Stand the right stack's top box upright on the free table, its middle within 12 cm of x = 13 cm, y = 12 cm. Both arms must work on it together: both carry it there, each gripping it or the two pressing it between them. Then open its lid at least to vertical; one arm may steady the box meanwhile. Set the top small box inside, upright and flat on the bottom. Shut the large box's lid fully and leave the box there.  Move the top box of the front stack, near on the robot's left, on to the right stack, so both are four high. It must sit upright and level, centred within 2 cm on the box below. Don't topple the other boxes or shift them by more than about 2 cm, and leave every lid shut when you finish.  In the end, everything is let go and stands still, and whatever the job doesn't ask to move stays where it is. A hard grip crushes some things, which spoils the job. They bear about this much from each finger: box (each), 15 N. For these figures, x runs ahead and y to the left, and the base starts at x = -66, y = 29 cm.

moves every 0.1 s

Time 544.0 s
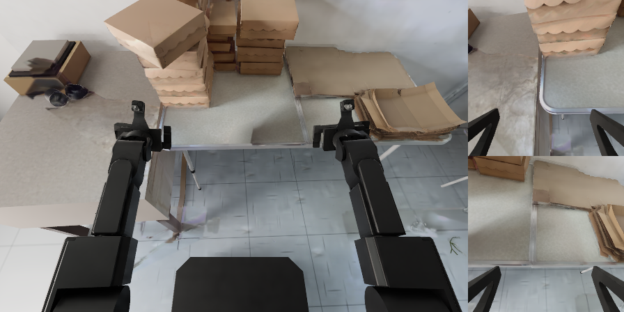C560 R576629353510553584599483499099e583606235 L435630352488554583599516504099e431606235

R493487498499492498481 L505486498498507502460 B500500498
R484474496497485497481 L507470495496515505460
R485459496499483495489 L506454496498518507460
R485456496501482494500 L503451496499517508460
R481459496500481495500 L510454496498518507460
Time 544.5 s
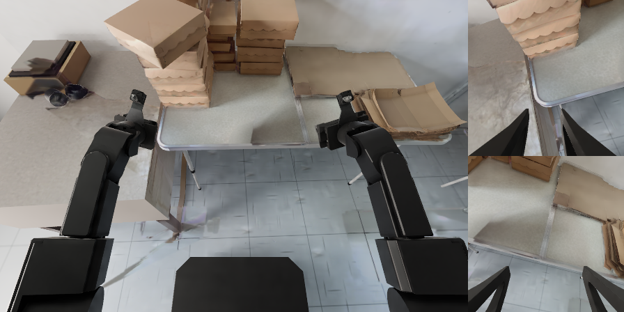C560 R569619349491560579594478527079e592603236 L440619348505562578595521477024e421602235

R483458497500482495500 L512452499499518507466
R483455500501482495500 L508450501500518507486
R482456499500482495500 L508452499499518507500
R482458498500482495500 L507454498498518508500
R482458498500482496500 L509454497498518507500
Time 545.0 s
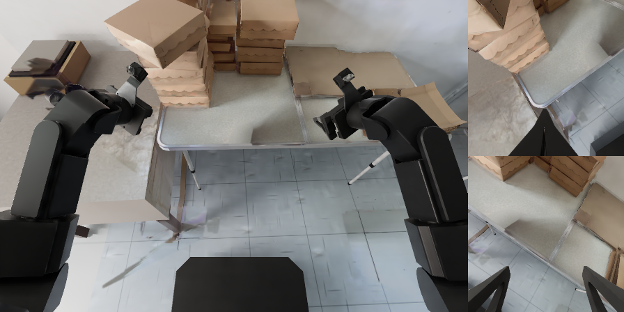C560 R560602346471566569578475557079e603595245 L447600345524569568580526445000e408593244

R483459497500482495500 L508454498499517507500
R483460498500482495500 L508456497499517507500
R482461497499482495500 L508457497498518508500
R483461498499482495500 L507458497498518508500e469455532
R483462497500482495500 L507458498498517507500e468449532
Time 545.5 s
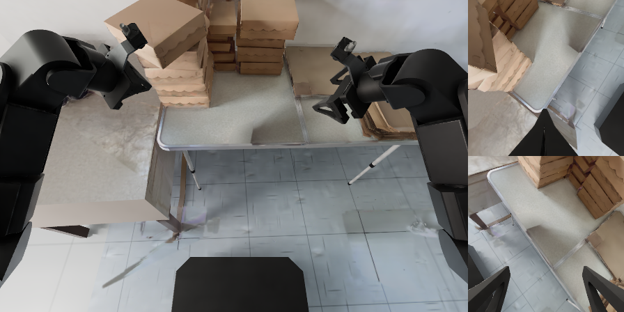C560 R551585343456572554553473580079e611584259 L454580342539575553555527421000e397577259

R485463497499482495500e522459535 L502462496497516510500
R484466496498482495500e524452535 L506462497497517508500
R488467498498483492500 L508462499497517507500e485447530
R486468498497483494500 L506463500496516507500e485442529
R484469499497483495500e507452534 L498463499496515510500
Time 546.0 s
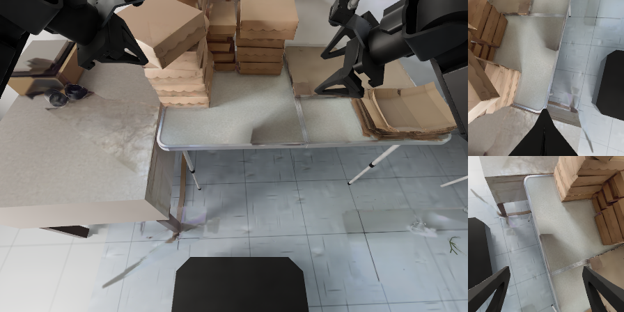C560 R541568338446577534521473594079e618566275 L459561338545583533522526406000e388555273

R492482503498491497500e508464521 L498478503498507506500
R504494505500499497500 L498494504
R505505503 L497504501
R503506502 L496504501
R503504502 L497504501
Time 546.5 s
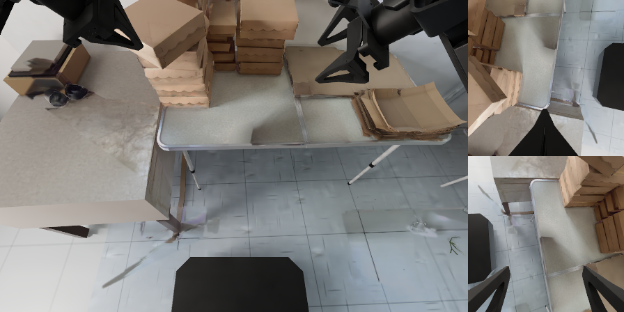C560 R540563339446578531515472595079e619558280 L459556339544584531517526405000e388548277

R503504502 L497504501
R502503502 L498504500
R502503501 L498503500
hold
hold
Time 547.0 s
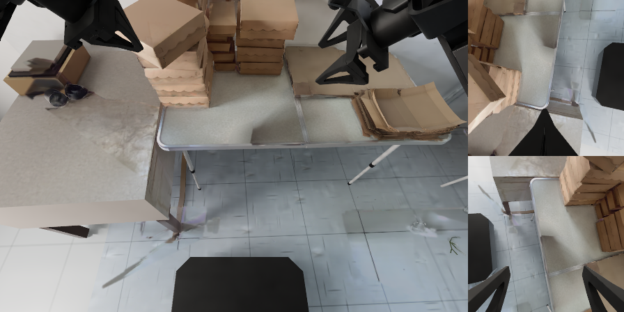C560 R540564339447579531515473595079e619558280 L459557339543585531517526405000e388548277

hold
B505499501
B510497501
B515496500
B518495500
B520494501
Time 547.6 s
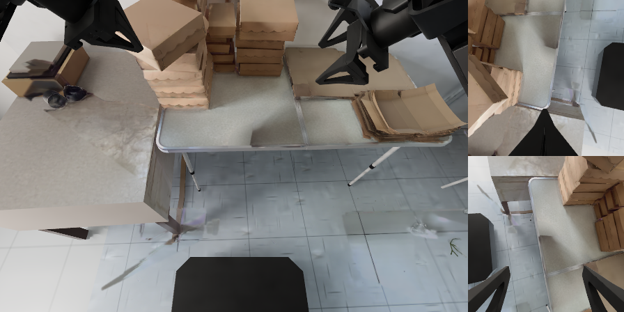C560 R539560341446579531515473595079e618554282 L458553341543585531518525405000e387544278

B520493501
B520493500
B519493500
B519493501
B519494501
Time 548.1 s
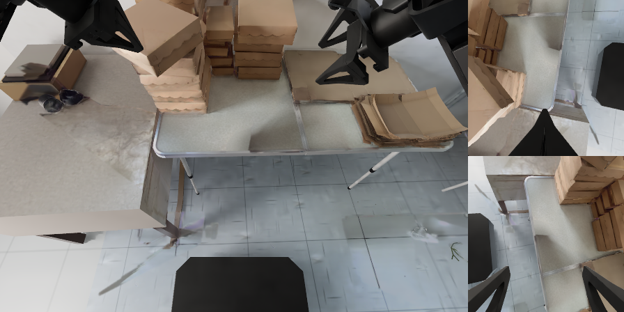C560 R540564338447579531516473595079e619558278 L459557338543585531517525405000e388548276

B519494500
B520494500
B520493500
B520493501
B520493501
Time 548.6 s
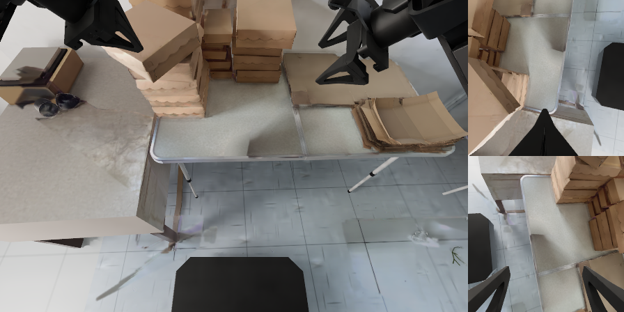C560 R541564340447579531516473595079e620558280 L459557339543585530517525405000e388548277

B520493501
B519494500
B519494500
B519494500
B519493501
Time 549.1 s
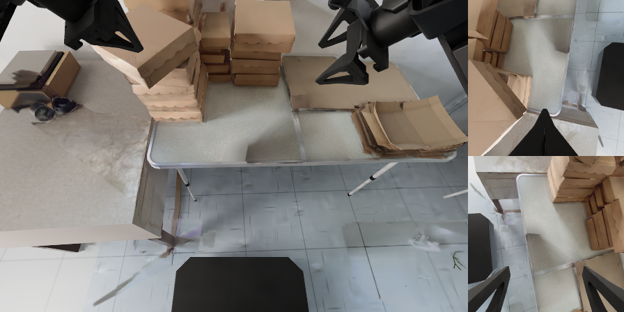C560 R540565338447579532517473595079e618559277 L458558339544585530516525405000e387549277

B520493501
B520493501
B520493500
B520493501
B520494501
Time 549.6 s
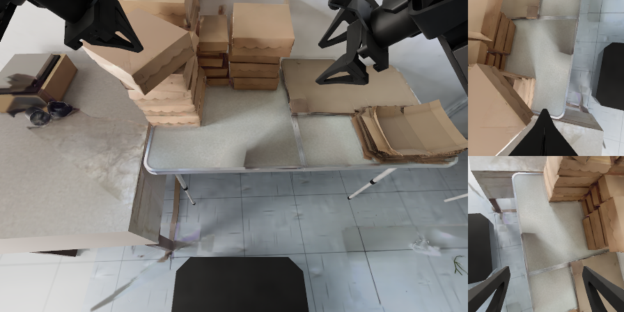C560 R542563339447579531516473595079e621557279 L461556339543585530517525405000e389547277

B519494501
B519494501
B519493501
B519493501
B520493501
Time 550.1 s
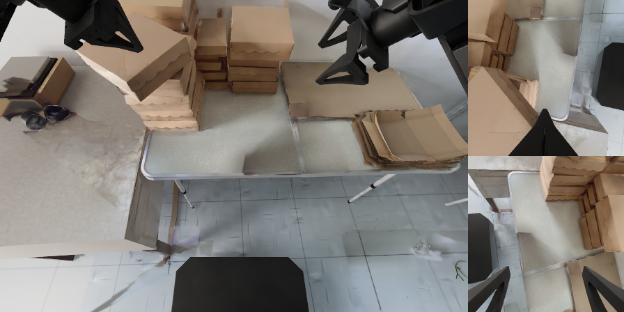C560 R539565340446579531515473595079e619559281 L458558339543585531518525405000e387549277

B520493501
B520494501
B520494501
B520494501
B519493501
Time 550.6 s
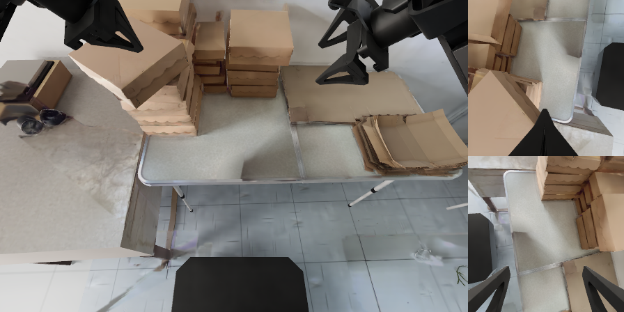C560 R537562337447579531516473595079e616556276 L456555337543585530517525405000e385546275

B519493501
B519493501
B520493500
B520494501
B520494501
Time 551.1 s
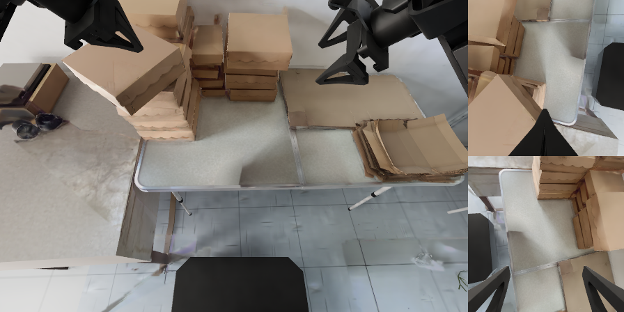C560 R539563341447579531516473595079e618557280 L458556341543585530517525405000e387547279

B520493501
B519493501
B519493501
B519493500
B520494501
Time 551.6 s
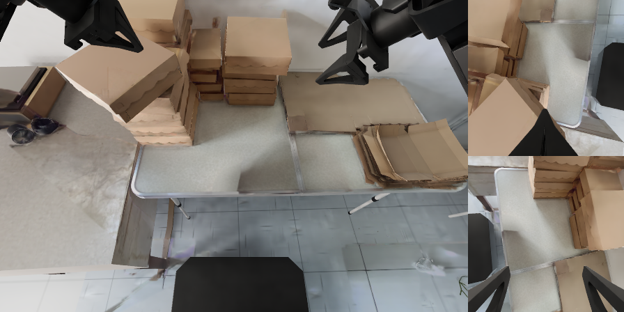C560 R540563338447579531516473595079e619557278 L459557338543585530517525405000e388548276

B520494501
B520494501
B520493501
B520493501
B519493501
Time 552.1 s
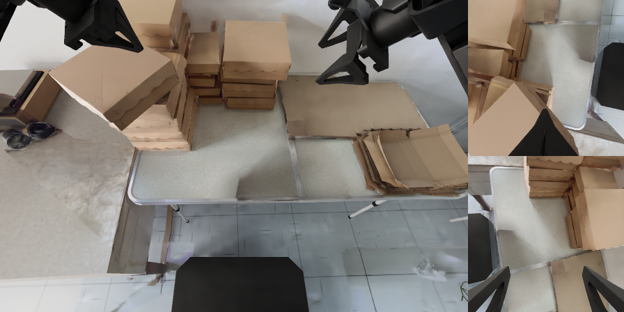C560 R541563338447579531516473595079e620557277 L459557338543585530517525405000e388548276

B519493501
B519493501
B519494501
B520494501
B520494501
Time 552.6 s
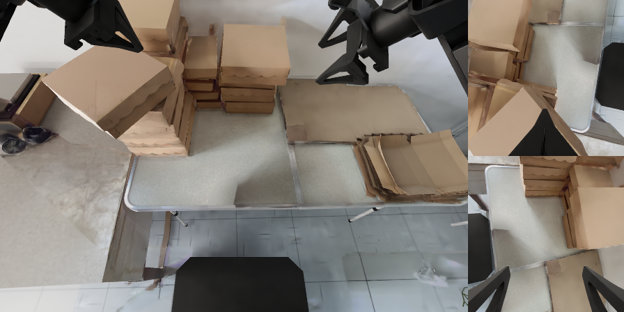C560 R540565333447579531516473595079e619559273 L458558333543585530517525405000e387549271

B520493500
B520493500
B520493501
B520493501
B519494501
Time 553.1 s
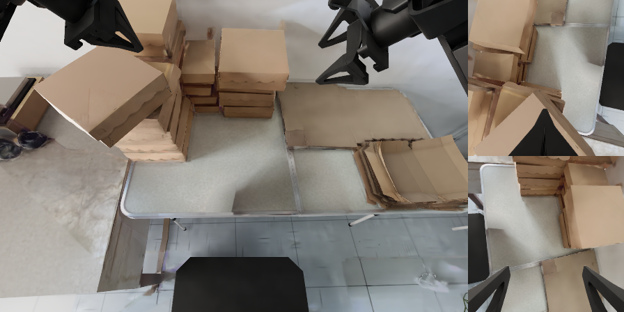C560 R540563337447579531516473595079e619557277 L459556337543585531517525405000e388547274

B519494501
B519494501
B519493501
B520493501
B520493501
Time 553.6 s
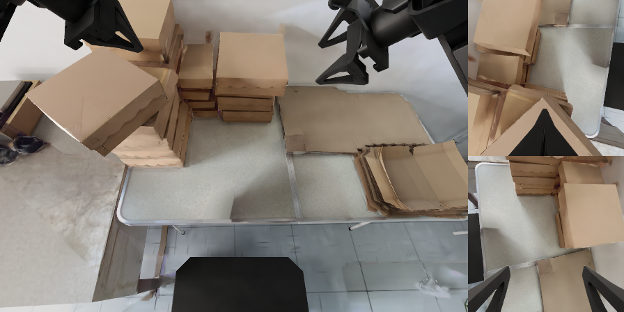C560 R538565339446579531515473595079e618559280 L457558338543585531518525405000e387549275

B520493501
B520493501
B520493501
B519494501
B519494500
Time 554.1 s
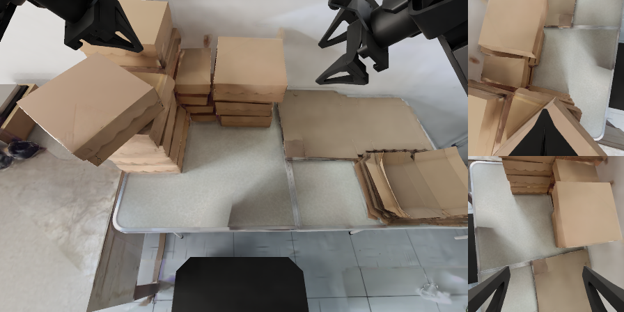C560 R539565339447579531516473595079e618560279 L458559339543585530517525405000e387550278

B519494501
B519493501
B520493501
B520493501
B520493501
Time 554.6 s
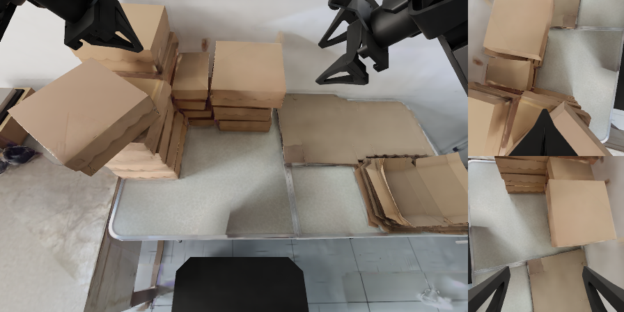C559 R540562337447579531516473595079e618556276 L458555337543585530516525405000e387546276

B520494501
B520494501
B519494501
B519493501
B519493500
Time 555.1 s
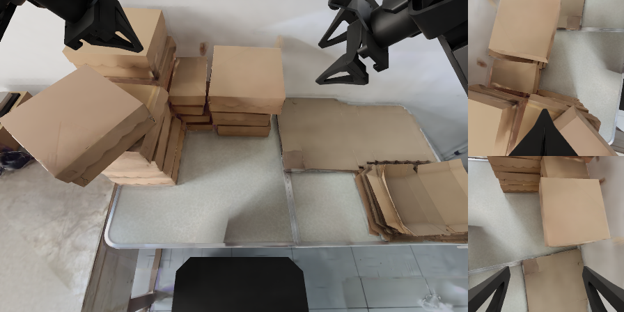C561 R542564340447579532517473595079e620558279 L460557341544585530515525405000e388548280

B519493500
B520493501
B520493501
B520494501
B520494501
